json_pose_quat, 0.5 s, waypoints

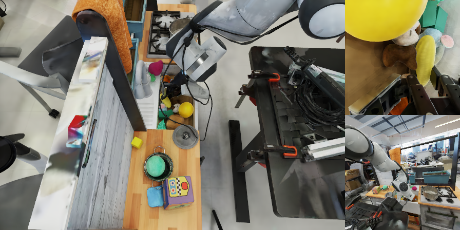R 669 -144 -72, 56 20 -81, 76 28 59, 27. Camera 600 366 775, 4 -45 -89, -100 -7 0
{"arm": {"position": [0.669, -0.144, -0.072], "rotation": [0.180, 0.545, 0.778, 0.254], "gripper": 0.027}}

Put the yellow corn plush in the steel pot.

{"arm": {"position": [0.652, -0.145, -0.037], "rotation": [0.148, 0.515, 0.817, 0.215], "gripper": 0.000}}
